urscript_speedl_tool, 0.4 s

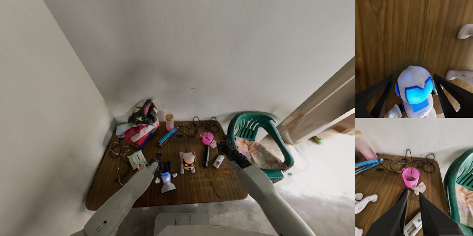R 313 686 395, -14 53 84, 99 -1 17, 25. L -94 822 258, 17 96 23, 97 -21 15, 89. Base. Camera 865, 1 73 69, 100 -1 0

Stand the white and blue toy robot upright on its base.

speedl(in_tool([0.000, 0.000, 0.000, 0.00, 0.00, 0.00]), a=5) # right
rq_move(181) # right
speedl(in_tool([0.000, 0.000, 0.000, 0.00, 0.00, 0.00]), a=5) # left
rq_move(84) # left
set_base([0.000, 0.000, 0.000])
